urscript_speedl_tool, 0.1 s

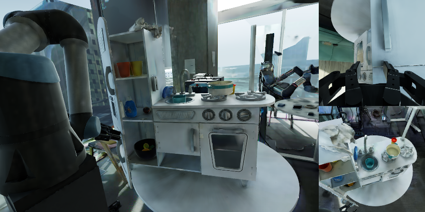R -223 281 655, 86 46 23, -24 -3 97, 43. Camera 646, -2 24 97, 100 10 0

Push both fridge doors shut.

speedl(in_tool([-0.012, 0.047, 0.033, -0.07, -0.07, 0.06]), a=5)
rq_move(159)
